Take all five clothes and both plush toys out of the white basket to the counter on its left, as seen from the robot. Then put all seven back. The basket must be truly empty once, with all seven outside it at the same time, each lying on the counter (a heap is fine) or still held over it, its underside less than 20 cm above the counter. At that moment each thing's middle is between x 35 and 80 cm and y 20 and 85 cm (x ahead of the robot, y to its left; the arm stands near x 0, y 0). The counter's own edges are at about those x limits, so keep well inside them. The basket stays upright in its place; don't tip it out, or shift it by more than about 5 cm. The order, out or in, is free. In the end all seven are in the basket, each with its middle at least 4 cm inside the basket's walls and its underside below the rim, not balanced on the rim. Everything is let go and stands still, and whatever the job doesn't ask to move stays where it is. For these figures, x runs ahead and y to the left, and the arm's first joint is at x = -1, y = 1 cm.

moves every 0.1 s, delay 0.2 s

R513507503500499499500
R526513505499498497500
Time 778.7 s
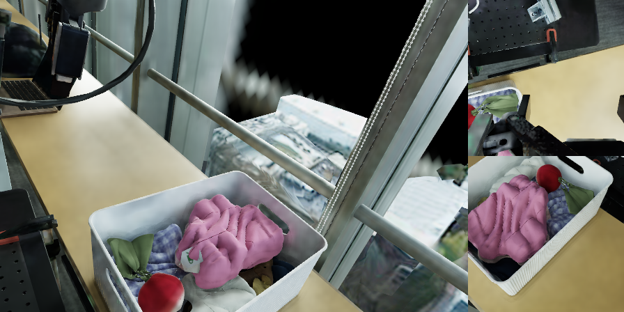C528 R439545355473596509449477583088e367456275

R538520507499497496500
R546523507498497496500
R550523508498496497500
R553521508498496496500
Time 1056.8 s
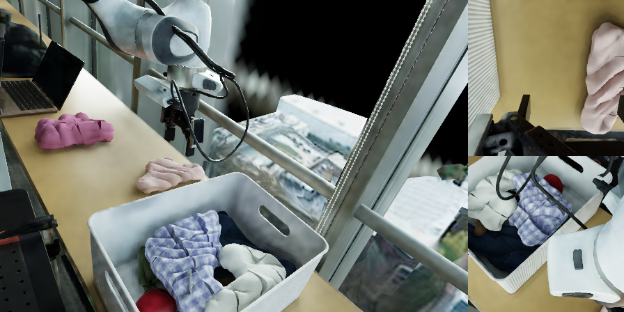C528 R477602422506600496431507573088e413482336

R488513527502502504500
R490509521502502504500
R491509520502501504500
R493508517502501504500
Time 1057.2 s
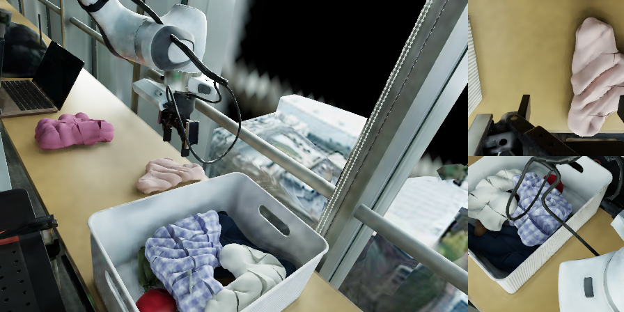C528 R474606428504600497432505573088e414486340

R494507517502501504500
R493507516502502504500
R493506515502502504500
R493505514502501503500
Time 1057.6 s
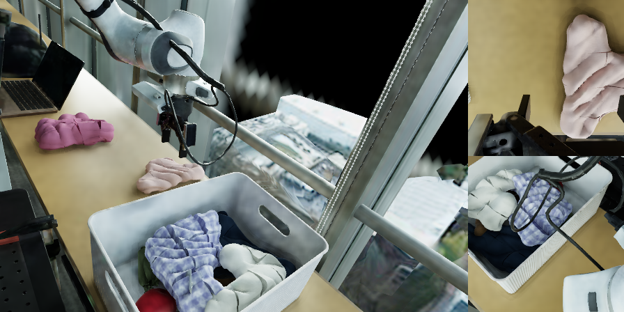C528 R473609431503600497432504573088e414489342

R493505514502501503500
R493505514502501503500
R495503512503501503500
R496501511503501503500
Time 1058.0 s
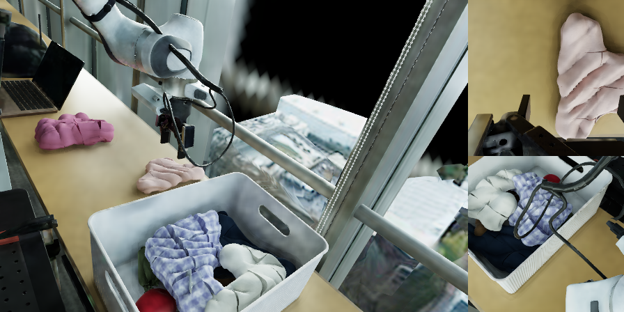C528 R472611433503600497432504574088e414491343

R497499509503501503500
R497498509502501503500
R497498508502501503500
R497499508502501503500
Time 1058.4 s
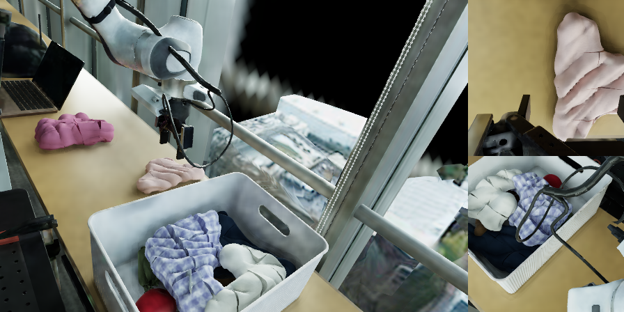C528 R472611433503600498433503574088e414492344

R497499506
R498500503
hold
hold
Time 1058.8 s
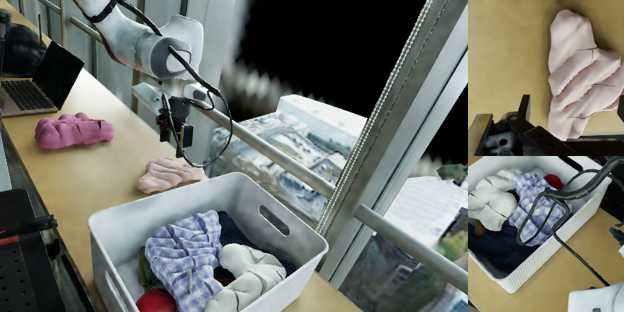C528 R471611436501600500434501575088e415492344

R500499497
R500499497
R500499498
hold
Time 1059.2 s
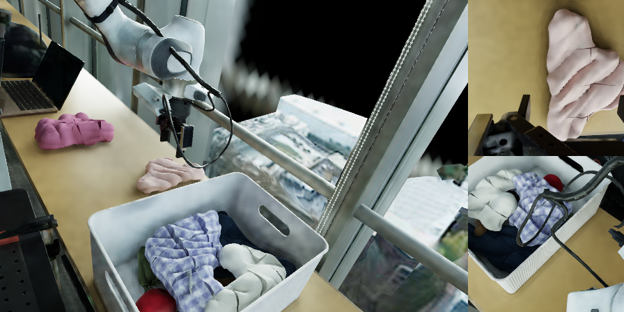C528 R471611435500600500434500575088e415493344

hold
hold
R497511500500497500500
R495523501500494500500
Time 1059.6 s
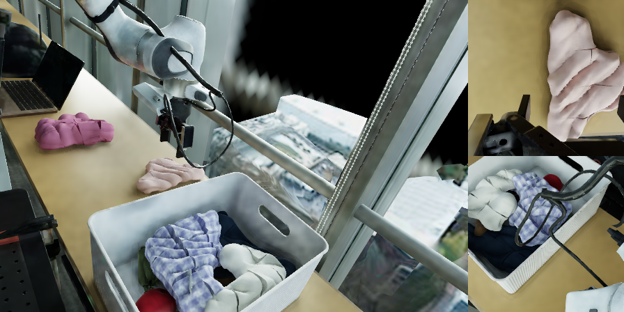C528 R471611435500600499433500574088e415493344

R495534501500492500500
R496541502501491499500
R501544504502492498500
R503541504502494498500
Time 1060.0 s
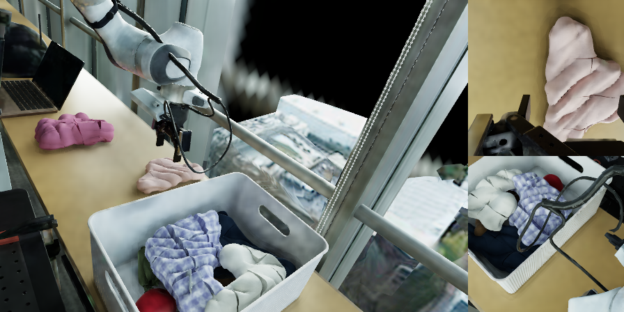C528 R468618434498600498428500570088e416496345

R505531505502497497500
R507525505502498497500
R507520506502499497500
R507518506502499497500
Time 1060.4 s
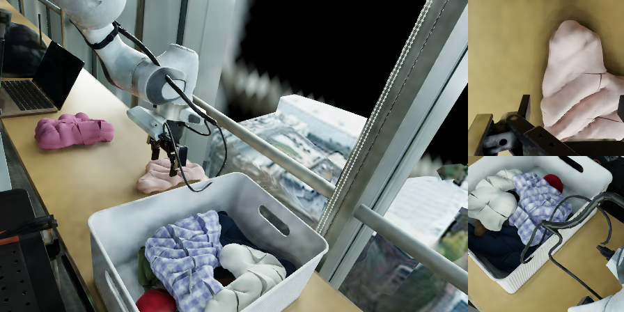C528 R467629434497600498426499567088e418501348

R507517505502499497500
R506515505502499497500
R506514505502499497500
R506512505502499497500
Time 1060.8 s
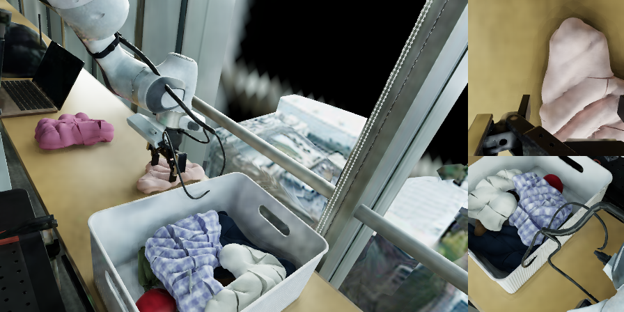C528 R468633434497600498426499567088e418504349

R506512505502499497500
R506509505502499497500
R506508504502499497500
R505509504502499497500
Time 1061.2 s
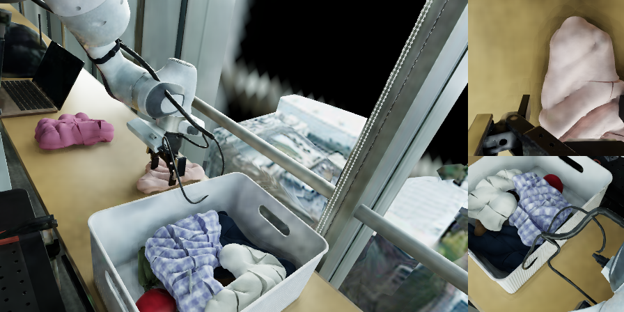C528 R468636435497600498426499567088e419506350

R505508504502499497460
R505508504502499497460
R505508503502499497460
R504508502502499497460
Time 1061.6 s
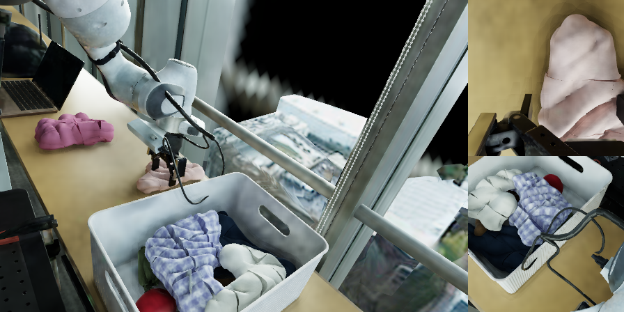C528 R468636435497600498425499567075e419506350

R504507501501499497460
R502504500500499498460
R501502500500500498460
R501502499500500499460
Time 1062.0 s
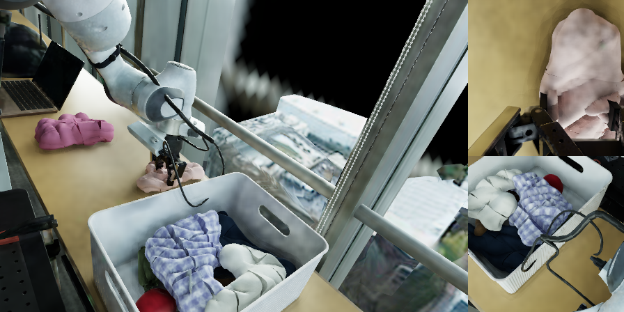C528 R469638436499600500425499566056e419507350

R500501499
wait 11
R501477497
R502454495
R505431489
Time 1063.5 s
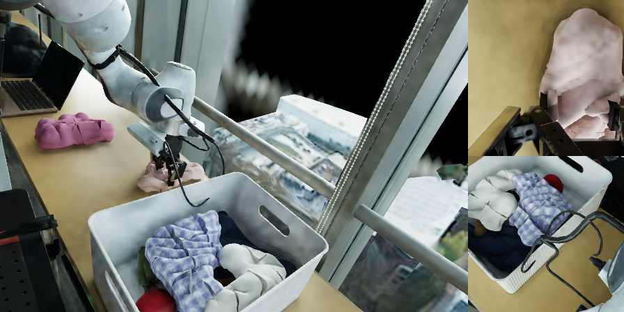C528 R469637436500600500425500566056e419505349

R506414481
R500429477
R499429469497501502490
R499430463497501502490
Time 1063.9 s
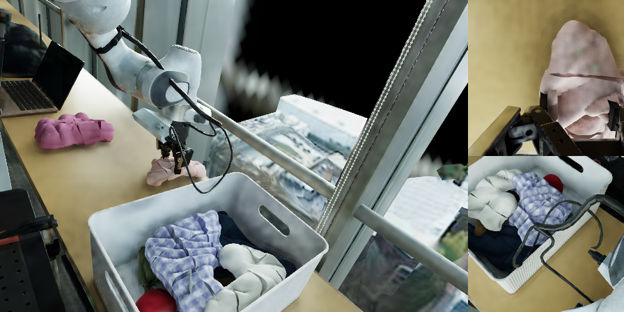C528 R474621437502600503425500566056e418499346

R501425459497501502490
R503418456497501502490
R499436463497500503490
R498436462498500503490
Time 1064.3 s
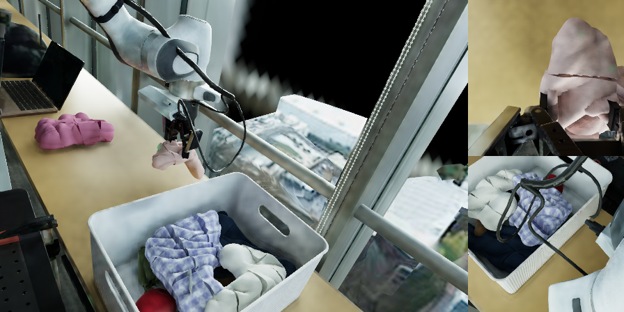C528 R478604430502600502426500567056e417488339

R498435461498501503490
R501430457498501503490
R504424453498501503490
R505433451499501503490
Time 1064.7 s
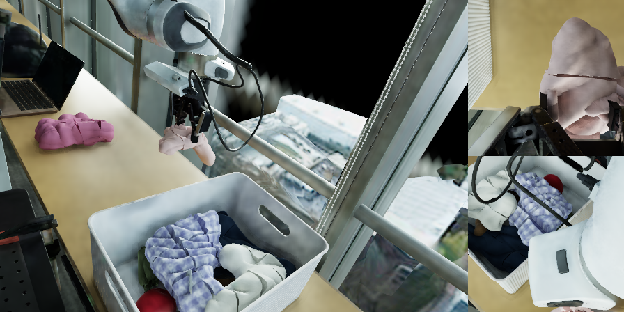C528 R483588423503600501426501568056e414479332

R505444450499501503490
R498464462499501504490
R490479474499501504490
R485488485500501504490
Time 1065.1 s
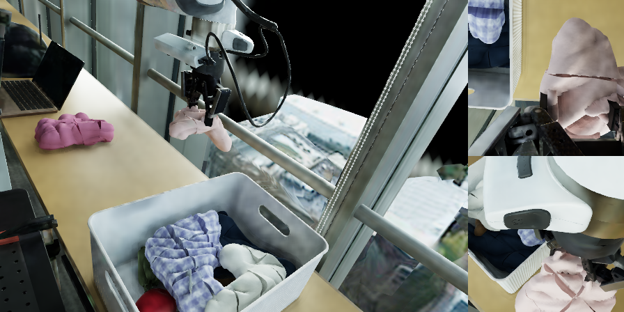C528 R490572412504600500427503568056e412473325

R483492491500500504490
R484491492500500504490
R485489493501500504490
R487489494500500503490
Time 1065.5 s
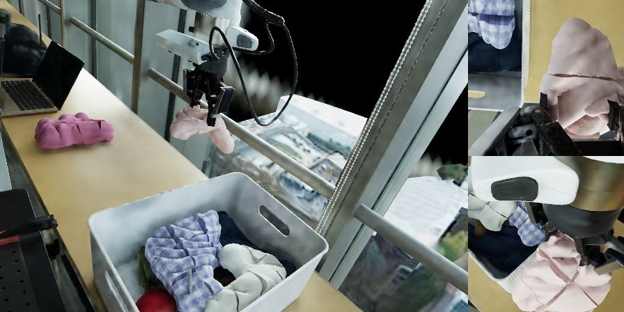C528 R490572410503600500427502568056e411471323

R490491494
R494495496
R498499498
R501502500
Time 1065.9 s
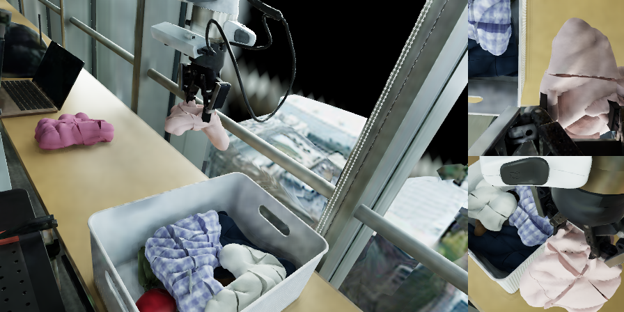C528 R486568408500600500427500568056e410470321

R502503501
R502502502
R502502502
R502502503
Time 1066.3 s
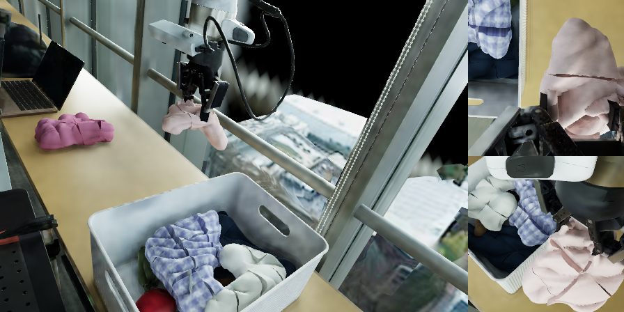C528 R486569407500600499427500568056e409469321

R502501502
R503501502
R503501502
R503501502
R503501503
R503500503
R503499503
R502499502
R502499501
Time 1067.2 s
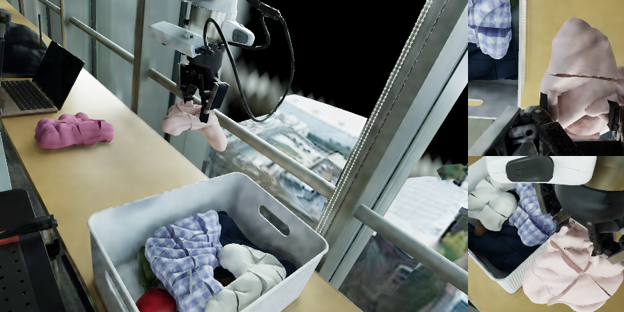C528 R486569408500600499427500568056e409470321

hold
hold
hold
hold
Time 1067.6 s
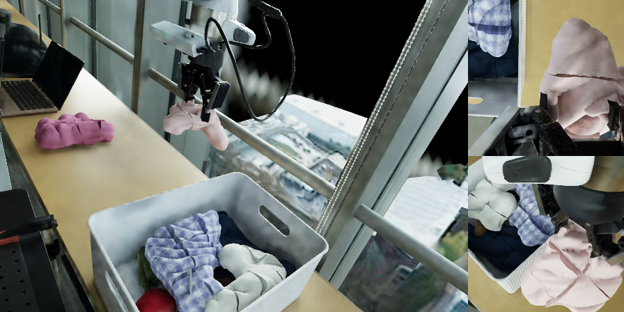C528 R486569408500600500427500568056e410470321

hold
R507498487500501500490
R514496475
R519495464500502501490
R521494458
R519494455
R515494454501501501490
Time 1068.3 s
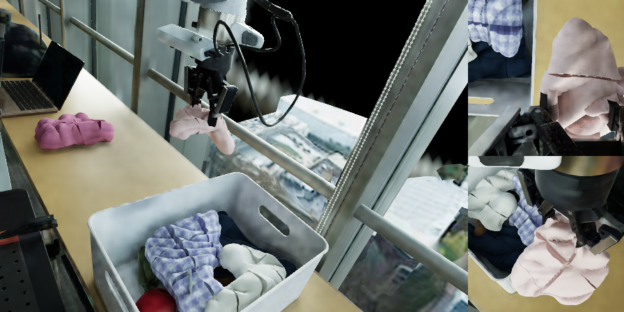C528 R493568401501600499428501569056e411470320

R511496454
R509496454501502501490
R510497454
R511498455
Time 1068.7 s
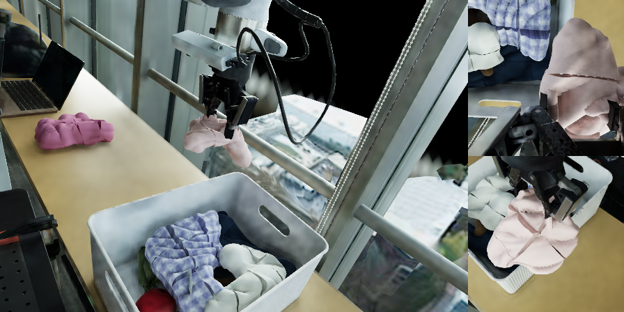C528 R502568389501600498429502570056e413469316

R511502456502502501490
R512504457502502501490
R511513461
R510520464
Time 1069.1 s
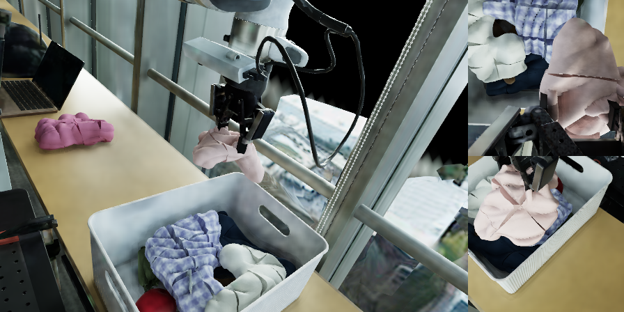C528 R509568376500600498430501572056e414468313

R506531474
R503540482
R500547490
R498550495
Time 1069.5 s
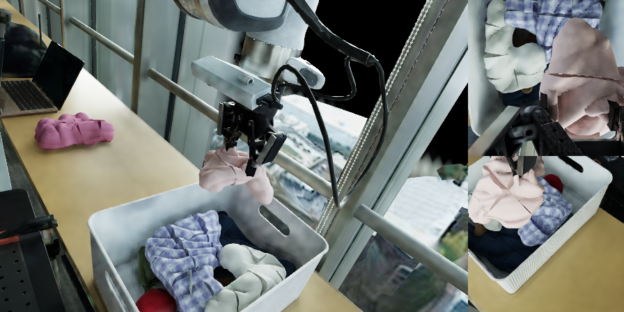C528 R513575367499600498431501572056e416469312

R497550498
R497549499
R497548499
R497544499
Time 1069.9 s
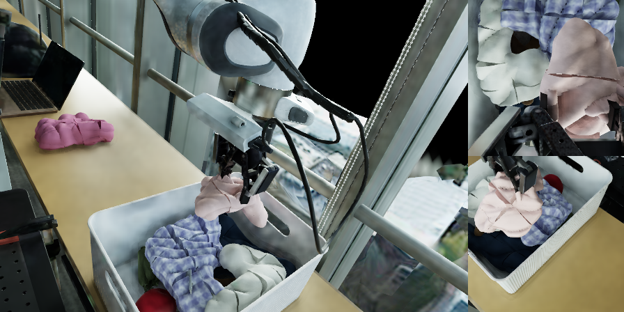C528 R514589366499600498431501572056e420472314

R497533499
R497528500
R496523500503501499490
R496520500503501499490
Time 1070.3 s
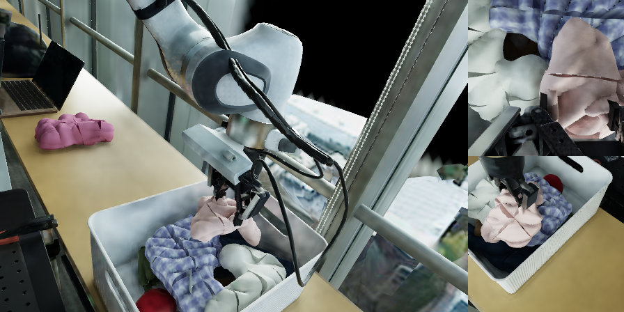C528 R514601366499600498431501572056e424476317

R495518500
R495515500
R495511500
R495509500
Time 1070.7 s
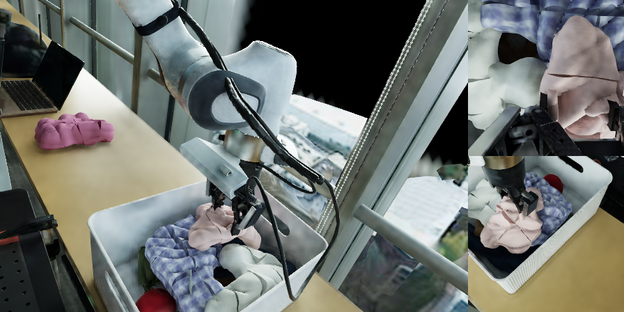C528 R514607366500600498431501573056e425478318

R495509500
R495511500
R495512500
R495511500
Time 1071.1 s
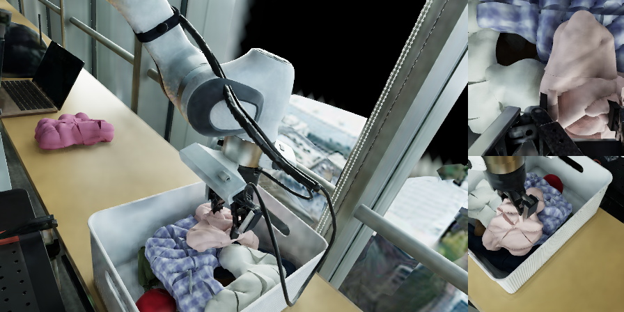C528 R514609366500600498431501573056e426479319

R494509500503500500533
R495506500503500500533
R495504500503500500533
R495504500502500500524
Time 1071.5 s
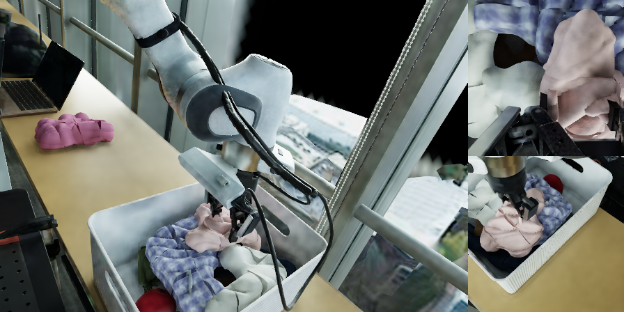C528 R514611366500600498431501573064e427480319

R495503500502500500515
R495503500502500500506
R495501500
R496500500
